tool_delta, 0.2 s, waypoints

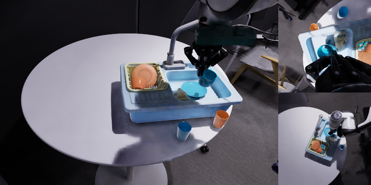R 209 342 510, 3 100 1, -100 3 9, 5. Camera 502, 2 65 76, 100 -3 0

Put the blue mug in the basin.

R514468521512502500495
